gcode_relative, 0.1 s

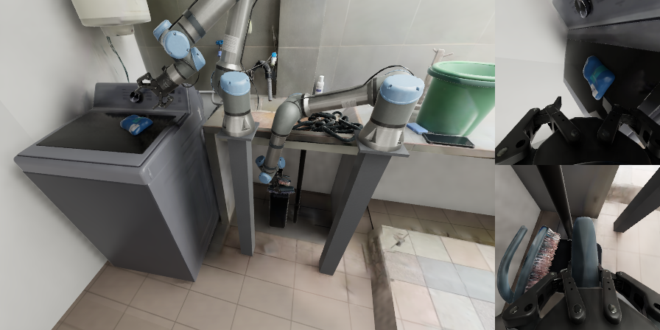R 292 107 -543, 9 -46 -88, -98 -18 0, 48. L -64 699 236, -30 81 -50, 26 -43 -86, 87. Camera -786 19 540, 75 23 -62, 26 -97 -4

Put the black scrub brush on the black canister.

T1 G91 G1 X0.0 Y0.0 Z-1.0 A0.0 B0.0 C0.0 S8.6
T2 G91 G1 X0.0 Y0.0 Z0.0 A0.0 B0.0 C0.0 S87.3
